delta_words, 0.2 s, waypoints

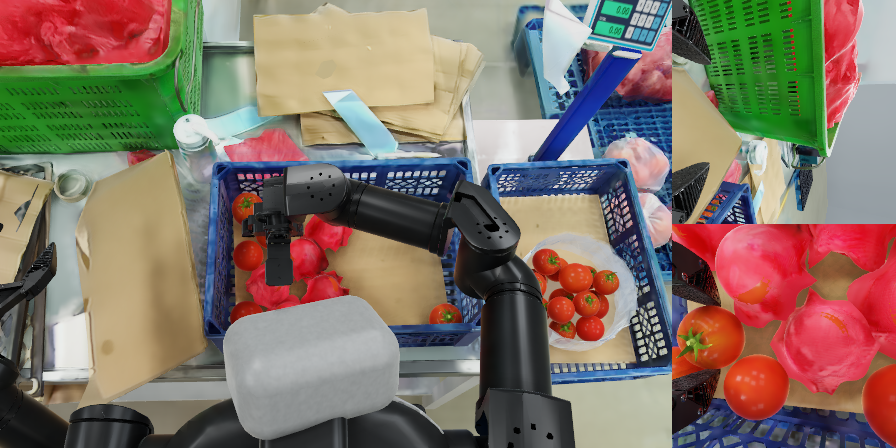R -126 1124 445, -16 97 18, -99 -15 -7, 62. L -487 888 356, 33 26 91, 94 -1 -34, 92. Camera 1397, 1 92 38, 100 -1 0

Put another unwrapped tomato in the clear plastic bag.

R right 12 up 45 near 2 tipaway 0 close 4
